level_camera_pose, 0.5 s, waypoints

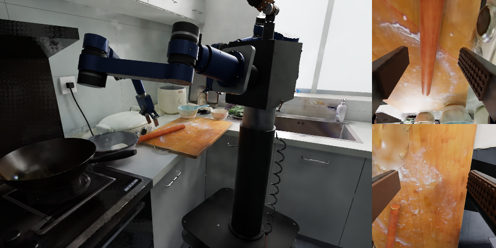R 174 302 1350, 0 100 1, 86 0 -51, 71. L -189 382 1134, 23 94 25, -73 0 68, 57. Camera 490, 0 32 95, 100 0 0
R544576587500600501586500449071 L453595533523594525427500568057

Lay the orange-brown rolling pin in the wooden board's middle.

R544576587500600501586500449072 L454597532524594524431499572058
